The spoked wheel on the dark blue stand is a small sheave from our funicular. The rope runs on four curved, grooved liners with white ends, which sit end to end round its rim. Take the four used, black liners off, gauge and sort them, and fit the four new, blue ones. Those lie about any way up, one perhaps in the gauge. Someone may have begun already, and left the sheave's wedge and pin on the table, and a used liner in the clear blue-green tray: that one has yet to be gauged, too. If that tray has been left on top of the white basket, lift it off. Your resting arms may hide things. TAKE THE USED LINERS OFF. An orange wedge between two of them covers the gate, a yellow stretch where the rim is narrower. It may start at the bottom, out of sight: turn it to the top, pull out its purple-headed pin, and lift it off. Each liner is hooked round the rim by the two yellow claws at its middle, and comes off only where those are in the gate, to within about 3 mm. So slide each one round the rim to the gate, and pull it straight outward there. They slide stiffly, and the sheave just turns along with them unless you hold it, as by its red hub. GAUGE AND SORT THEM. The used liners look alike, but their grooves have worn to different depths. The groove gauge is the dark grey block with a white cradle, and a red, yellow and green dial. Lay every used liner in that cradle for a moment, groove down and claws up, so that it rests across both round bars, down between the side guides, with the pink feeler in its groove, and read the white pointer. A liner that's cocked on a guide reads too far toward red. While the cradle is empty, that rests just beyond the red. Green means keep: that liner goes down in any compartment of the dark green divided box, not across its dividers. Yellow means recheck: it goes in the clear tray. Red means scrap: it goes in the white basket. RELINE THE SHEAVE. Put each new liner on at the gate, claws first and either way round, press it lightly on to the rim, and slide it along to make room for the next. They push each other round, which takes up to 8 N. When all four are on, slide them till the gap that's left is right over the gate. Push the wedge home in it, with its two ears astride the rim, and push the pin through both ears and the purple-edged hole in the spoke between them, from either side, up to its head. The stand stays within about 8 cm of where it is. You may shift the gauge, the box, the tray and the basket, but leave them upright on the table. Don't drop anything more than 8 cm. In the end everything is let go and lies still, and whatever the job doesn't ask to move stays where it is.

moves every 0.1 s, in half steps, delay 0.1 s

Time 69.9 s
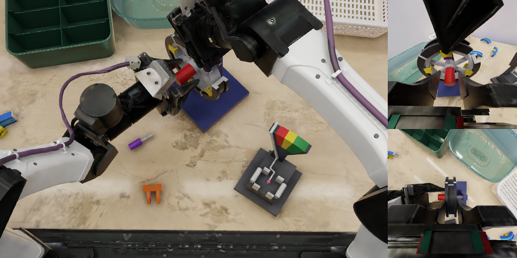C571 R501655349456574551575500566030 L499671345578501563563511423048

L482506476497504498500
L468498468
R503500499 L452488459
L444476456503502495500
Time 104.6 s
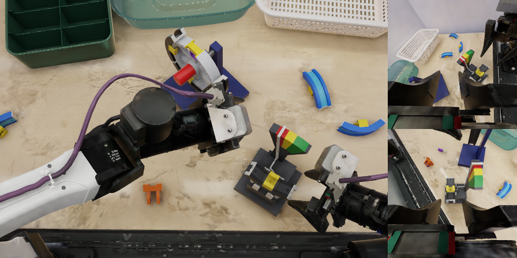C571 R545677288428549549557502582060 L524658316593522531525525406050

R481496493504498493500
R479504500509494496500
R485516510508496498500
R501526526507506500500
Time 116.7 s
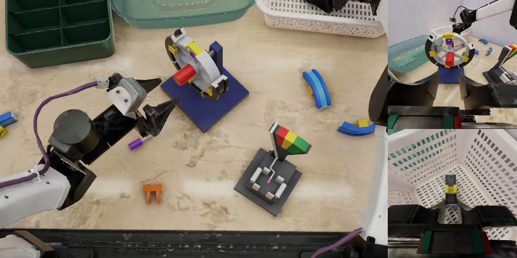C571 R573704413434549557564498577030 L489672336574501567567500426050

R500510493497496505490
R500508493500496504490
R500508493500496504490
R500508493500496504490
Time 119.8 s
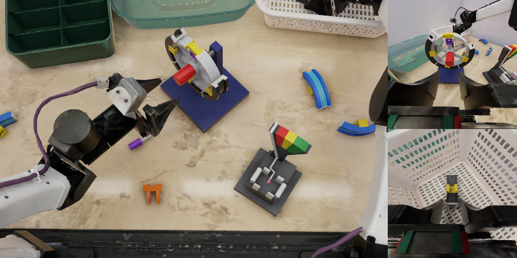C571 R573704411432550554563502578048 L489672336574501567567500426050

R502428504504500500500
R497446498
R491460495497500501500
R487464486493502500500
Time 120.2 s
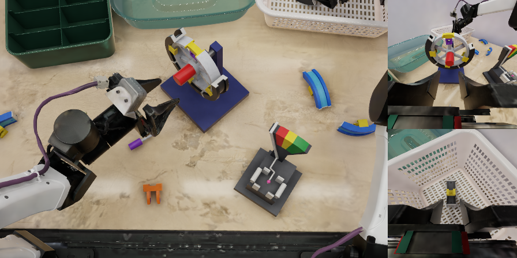C571 R573697412432549554563501578048 L489672336574501567567500426050

R485454482494502499500
R482446478492504498500
R476428474493504496500
R463406467492506493500
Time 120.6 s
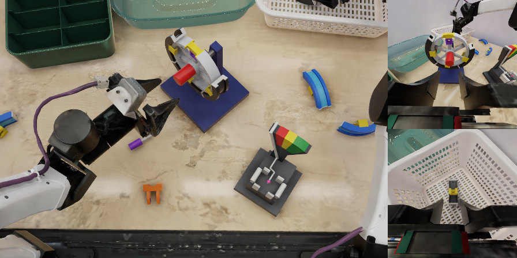C571 R573695410431551552563505578048 L489672336574501567567500426050

R456384465496508491500
R447372456495508488500
R444378445491510488500
R438392432485512487500
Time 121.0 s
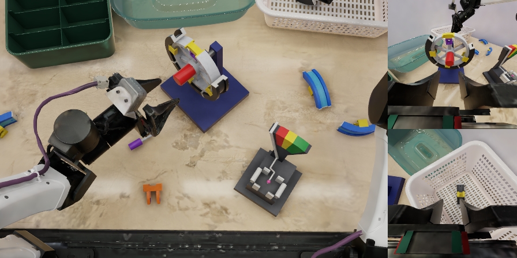C571 R566684406432554550562505578048 L489672336574501567567500426050

R433408420480516486500
R425412410477518484500
R421406406479518484500
R420400407484518484500
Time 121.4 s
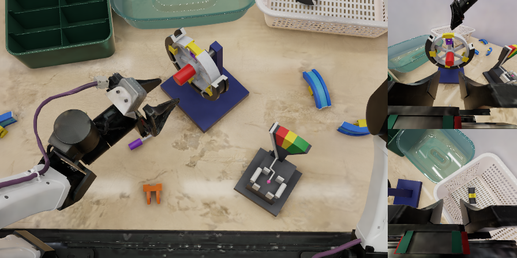C571 R554671396436561547564508576048 L489672336574501567567500426050

R423406402484520484500
R435422409484522484500
R446436418486522485500
R455448426488522484500
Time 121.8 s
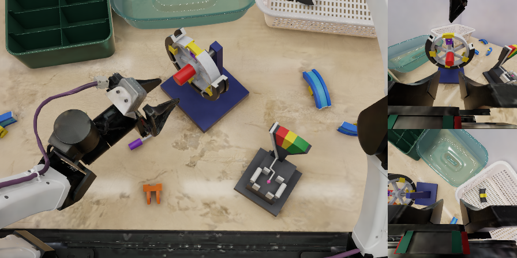C571 R539658384441567545566509574048 L489672336574501567567500426050

R481460450492520486500
R478454450497520489500
R472442449500520488500
R461430440503520488500
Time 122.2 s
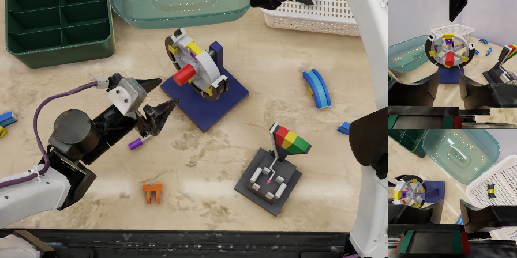C571 R532656376446573542570510571048 L489672336574501567567500426050

R467434449505516491500
R465434449507516492500
R471434451508520491500
R462434446508522491500
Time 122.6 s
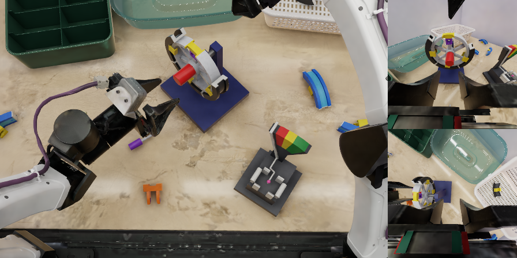C571 R523651369450576542571509569048 L489672336574501567567500426050

R449430445513520494500
R440430444516518496500
R443428451519518499500
R468436468519518499500
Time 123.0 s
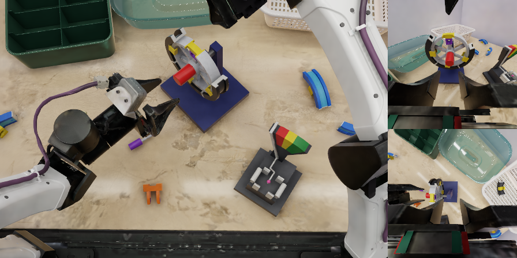C571 R511647361453577544573506568048 L489672336574501567567500426050

R476448474516518500500
R482456478515516502500
R481460477515514502500
R479464476517510503500
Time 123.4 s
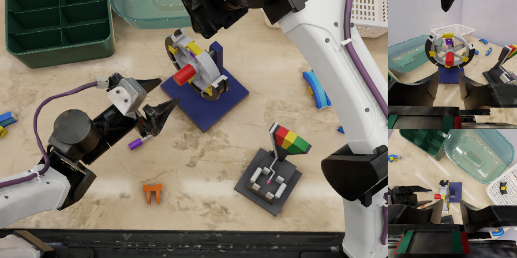C571 R505645356455577546574503567048 L489672336574501567567500426050

R481464485517510503500
R490464497516510505500
R499466502516510505500
R503472502514510504500
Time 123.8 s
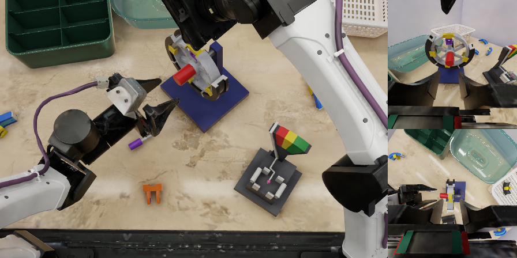C571 R501645351455577545573503568048 L489672336574501567567500426050

R505476496512510503500
R503476495511510502500
R502474492511508502500
R503472495512508503500
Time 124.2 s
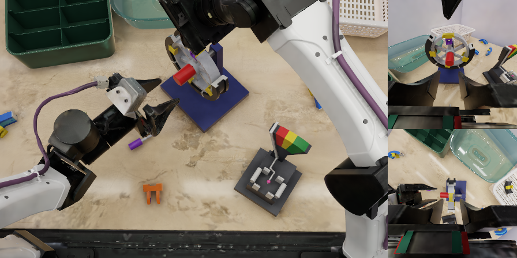C571 R500647350456578545573503568048 L489672336574501567567500426050

R506472497512508503500
R507470500512510503500
R504466505514510504500
R504464505514510504500
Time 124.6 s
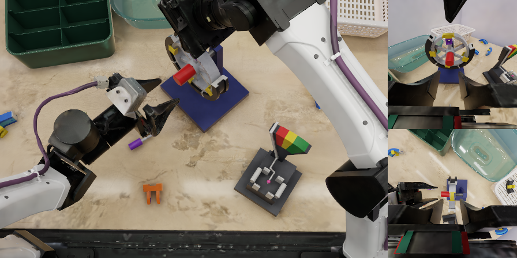C571 R500648349456579543573503568048 L489672336574501567567500426050

R504464505516508505500
R504464505516508505500
R504468505514508504500
R503474506510506503500
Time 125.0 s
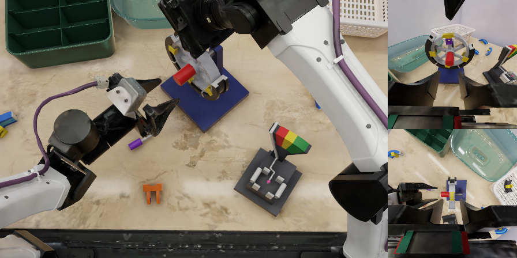C571 R501646349456577547574501567048 L489672336574501567567500426050

R500490507504504500500
R501504505
R500508504
R498508503
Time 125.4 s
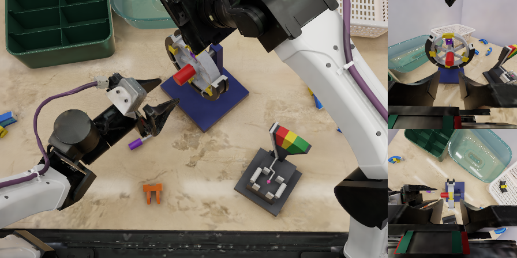C571 R501642349457574551576499565048 L489672336574501567567500426050

R496508502
R497508501
R497512501
R500516500
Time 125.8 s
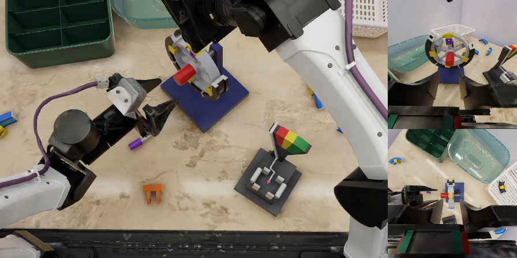C571 R501641349456573552576499565048 L489672336574501567567500426050

R500516500
R501510498
R502504497
R502500497
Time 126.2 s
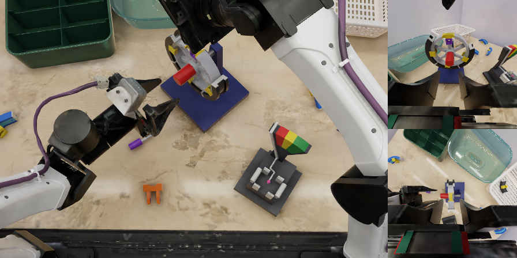C571 R501643350457575551576499565048 L489672336574501567567500426050

R502498497
R502498497
hold
hold
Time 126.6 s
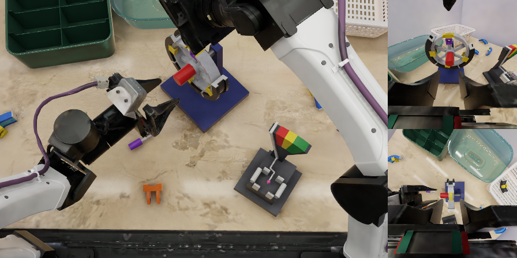C571 R501644350457575550576499565048 L489672336574501567567500426050

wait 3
L504498500498500496500
L512496500495502493500
L523496513492502491500
L533496523491500488500
L531496527492500491500
L534490529496500491500
L534484524501500491500
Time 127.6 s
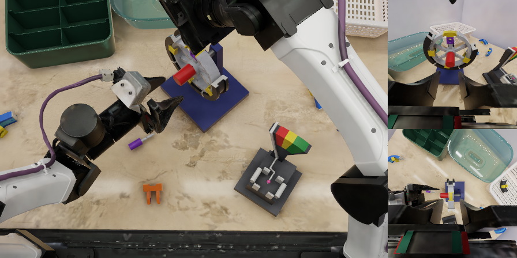C571 R501644350457575550576499565048 L491674338574503567567496426050

L536484525500500493500
L533486523501500494500
L526482519502500492500
L525486517501500494500
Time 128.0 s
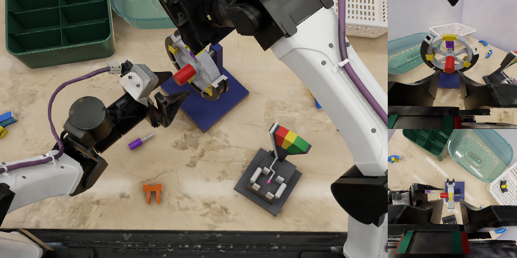C571 R501644350457575550576499565048 L494674341575503567567495426050

L527488518501500494500
L528484519501502494500
R500496500 L525484517501500494500
R500496500 L521486512501500494500
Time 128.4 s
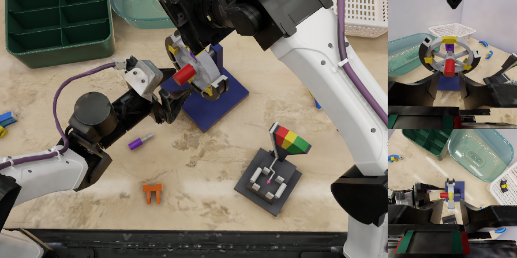C571 R501644350458576550576499565048 L496674342575503566566495425050

R500496500 L520490509
R500494500 L518492508
R500496500 L518490508
R500496500 L517488507
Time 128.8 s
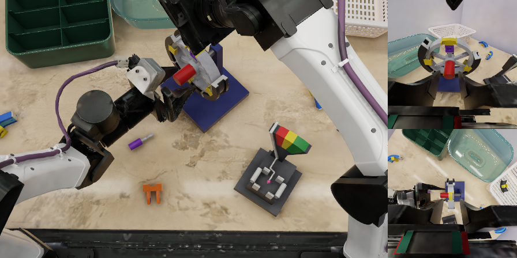C571 R501644349458576550576499565048 L497674343575503566566495425050

L515488506
L514488508
L514488508
L512488507
L507490504
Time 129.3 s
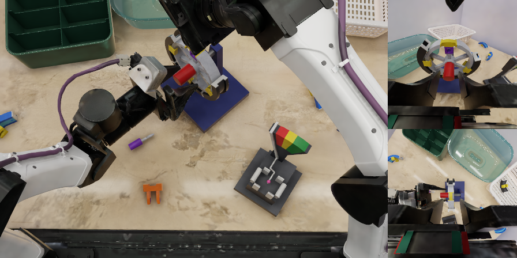C571 R501644349458575550576499565048 L498674344575502566566494425050

L503492502
L502492501
L502494501
hold
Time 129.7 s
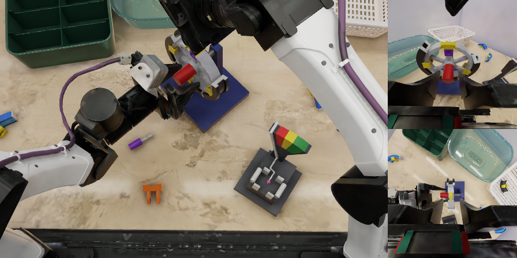C571 R501644349458575550576499565048 L499673344575501566566493426050

hold
hold
hold
hold
L500502500502502501460
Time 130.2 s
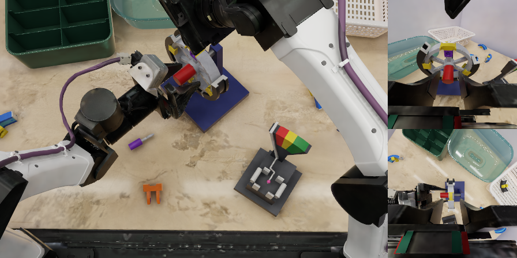C571 R501644349458575550576499565048 L499672344575500566566493425050

L498502499500500500460
L500502500500500500471
L499502497500502500486
L501502498500502500486
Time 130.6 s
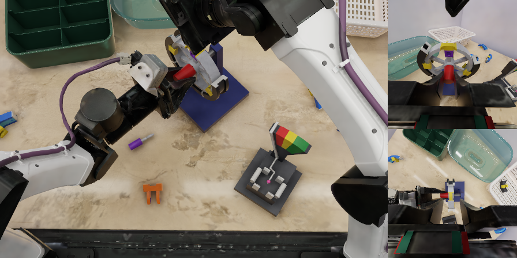C571 R501643350457575550576499565048 L499672344574500567567493426024

L501500498500502500486
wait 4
L496500502512500511490
L494500506523498520490
L491498508535498532490
L489496512542496538490
L490496510567494560490
L490496510590492580490
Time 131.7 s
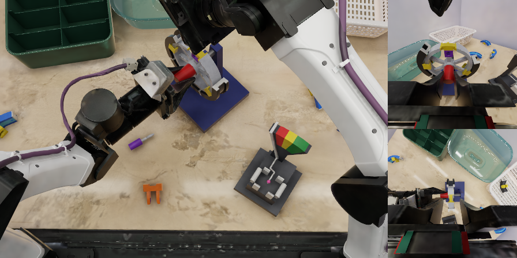C571 R501643350457575550576499565048 L499672344576500565565510425024

L491490508591490578490
L492486507580490569490
R496498502502500501500 L492486507587490573490
R493496505504498505500 L493486505599490585490
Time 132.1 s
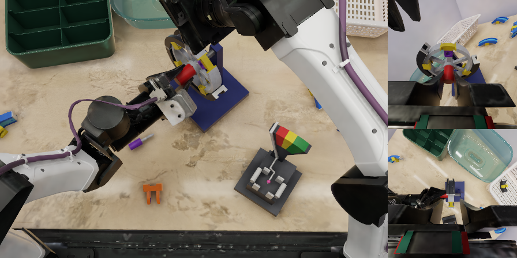C571 R501643350457575550576499565048 L499672345576501565556551435024

R488500509506498506500 L493486505602492587490
R484504516509498508500 L493486505598492582490
R485526514508498507500 L496492502576494565490
R488544514504498505500 L499496497555496548490
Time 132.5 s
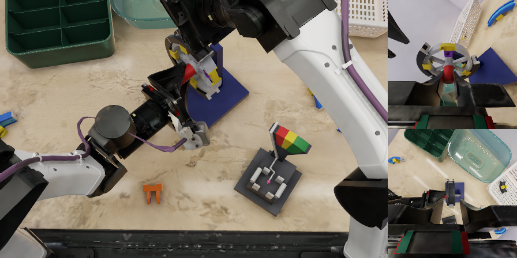C571 R501643350456574552576499565048 L499672345576500566526591469024

R489546512 L500500496538496534490
R489538512 L500502496525498521490
R491528511504498505500 L500502496515498513490
R493524508502498504500 L500502496507498508490
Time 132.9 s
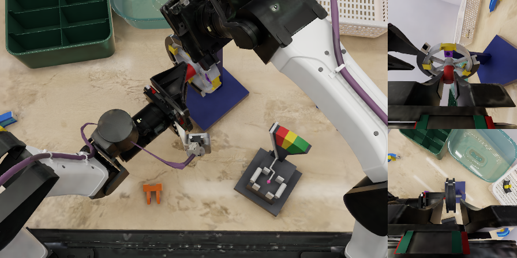C571 R501650349457575551576499565048 L499672345575500566512598487024

R494518506 L500504496504498505490
R496520507502498501500 L502504497
R497522505 L502504497
R498522503 L500504496
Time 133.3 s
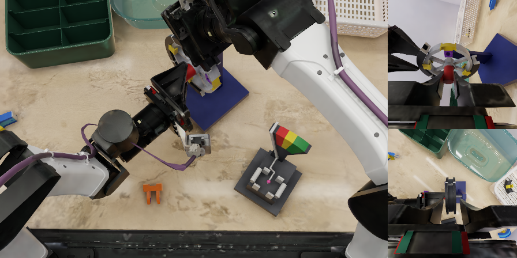C571 R501652349457575551576499565048 L499672345575500566510599489024

R501528503498498499500 L502504497
R501522503 L500504496
R497514505 L502504497
R497514505 L502504497
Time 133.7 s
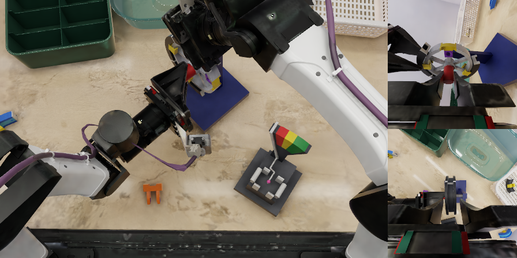C571 R501654349457575550576499565048 L499672345575499566510599489024

R497514505 L500504496
R497514505 L500504496
R497514505 L500504496
R495512504 L500504496
R495506504 L500504496
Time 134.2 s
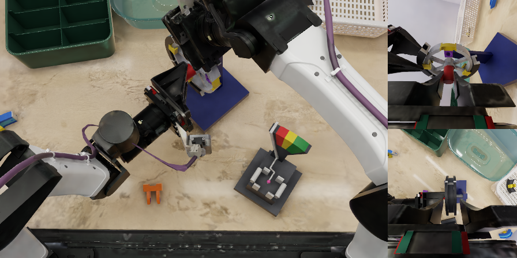C571 R501655349457576550575500566048 L499672345575499566510599490024

R496502502 L500504496
L500504496
R500504500 L500504496
L499504497
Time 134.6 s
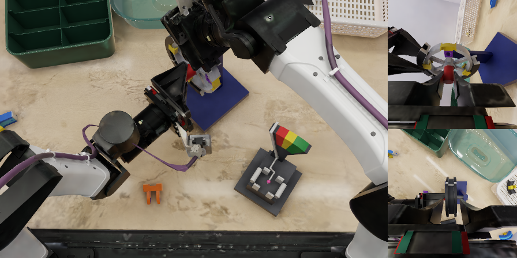C571 R501655349456575550575500566048 L499672345575499567510599490024

L499504497
L499504497
R502502501500500500468 L499504497
R502502501500500500468 L499504497
R500502500500500500477 L499504497
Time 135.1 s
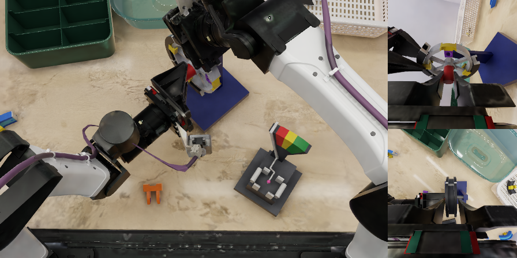C571 R501655349456575550575500566035 L499672345574499567510599490024

R500502500500500500487 L499504497
R500502500500500500487 L499504497
R500502500500502500487 L499504497
L499504497
L499504497
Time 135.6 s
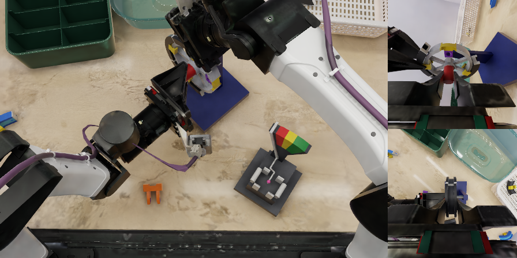C571 R501655349456575550575500566030 L499672345574499567510599490024

L499504497
L499504497
L499504497
L499504497
L499504497
L499504497
L499504497
L499504497
L499504497
L499504497
L499504497
L501508498492500498490
L501512498486500492490
L501512498469502478490
R500504500 L501512498454502464490
L501512498438502451490
L501512498431504444490
L501512498424504440490
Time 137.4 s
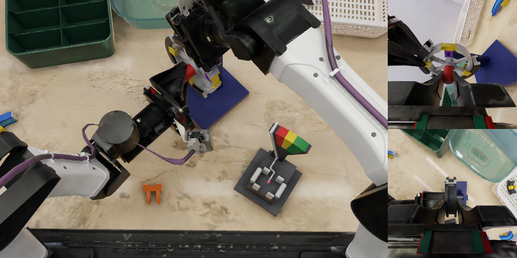C571 R501655349456574550575500566030 L499672345574498568523595477024

L501512498423506437490
L501510498421506436490
L501510498421506436490
L503508495426508441490
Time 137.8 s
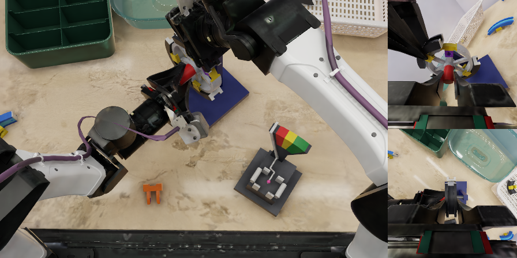C571 R501655349456574550575500566030 L499672345574498568546575452024

L507506492430508446490
L507506492426508441490
L507506492418508434490
L505504496421508436490
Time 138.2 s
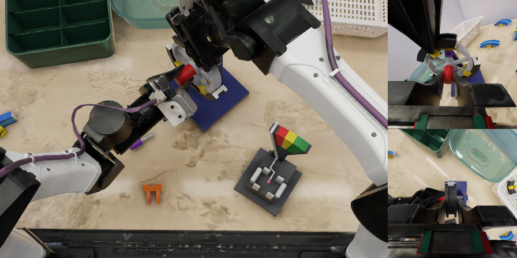C571 R501655349456574550575500566030 L499672345573498568562545435024

L501500498427508442490
R501504498 L500500500446506457490
R501504498 L499498502460506473490
R503504499 L500498500473506482490
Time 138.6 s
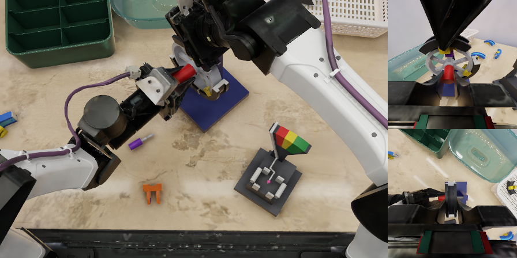C571 R500655349456574551575500566030 L499672344573497568568510427024

R503504499 L499498502480506491490
R501504498 L500498500485506494490
R501504498 L500498500489506496490
R501504498 L500500500489504496490
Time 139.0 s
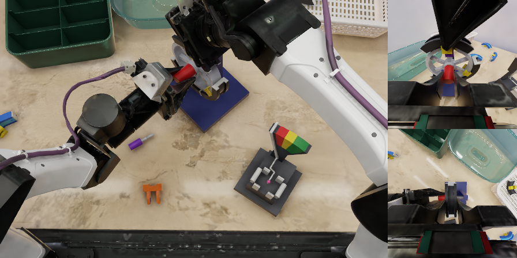C571 R500655349456574551575500566030 L499672344573497568568503427024

R501504498 L500498500488504497490
R501504498 L500498500489504498490
L500500500494504499490
hold
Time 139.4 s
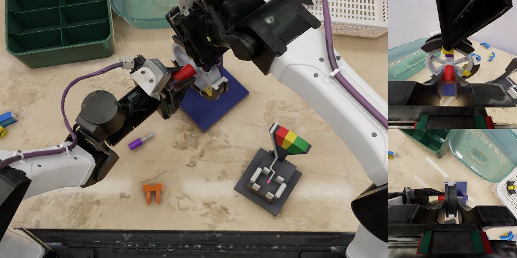C571 R500655349456574551575500566030 L499672344574499567567499426024

hold
hold
hold
hold
L500500500502500501524
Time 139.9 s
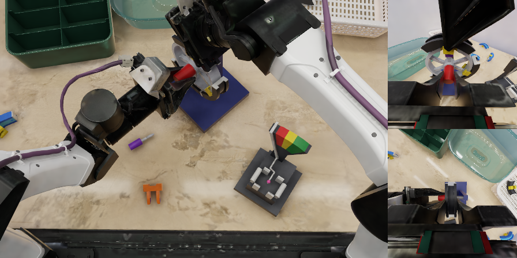C571 R500655349456574551575500566030 L499672344575500566566498425024

L500500500500500500524
L500500500500500500522
L495502504
L487500499
